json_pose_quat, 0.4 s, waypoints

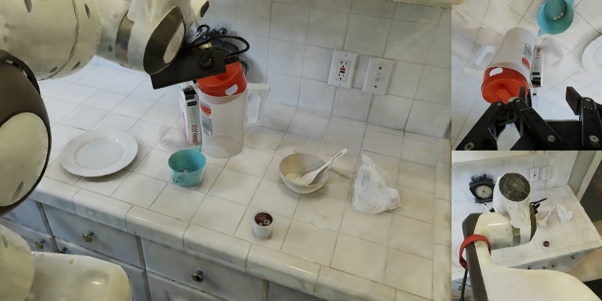R 542 8 310, 53 12 -84, -47 86 -17, 61. Camera -227 -342 771, 74 25 -62, 32 -95 0
{"arm": {"position": [0.542, 0.008, 0.310], "rotation": [0.283, -0.261, 0.923, -0.013], "gripper": 0.061}}

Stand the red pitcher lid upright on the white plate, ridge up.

{"arm": {"position": [0.671, -0.019, 0.290], "rotation": [0.403, -0.409, 0.819, 0.005], "gripper": 0.060}}
